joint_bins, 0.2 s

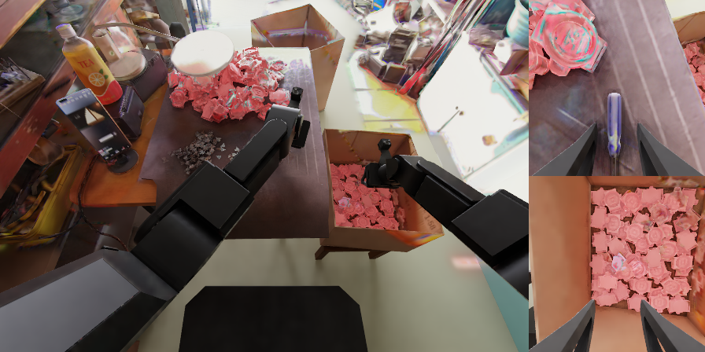R joints -26 30 42 -54 -55 -8 46, 582 -312 263, 29 10 -95, 0 -99 -11, 44. L joints 33 7 -38 60 16 17 -61, 649 -46 400, 45 -18 -87, -32 -95 3, 39. Torso joints 119. Base. Camera 218 25 921, 50 0 -86, 0 -100 0

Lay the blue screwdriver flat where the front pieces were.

131 140 123 92 126 110 146 114 131 128 120 127 132 129 129 102 128 128 128 128
